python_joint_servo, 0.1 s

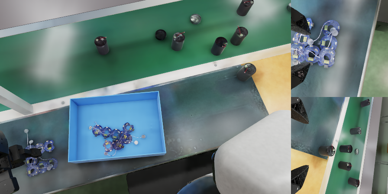R joints 32 -8 -60 -138 -1 44 77, 268 -451 218, 75 30 -59, 36 -93 -2, 92. L joints 98 106 69 -60 -85 -60 9, 314 608 37, -1 -4 -100, -20 98 -4, 63. Camera 139 166 966, 33 -8 -94, -25 -97 0
right.servo_j([0.552, -0.134, -1.039, -2.409, -0.015, 0.762, 1.350])
right.gripper.move(0.092)
left.servo_j([1.708, 1.843, 1.210, -1.045, -1.477, -1.039, 0.164])
left.gripper.move(0.063)

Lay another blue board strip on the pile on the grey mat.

left.servo_j([1.671, 1.782, 1.294, -1.129, -1.092, -1.124, -0.241])
left.gripper.move(0.064)
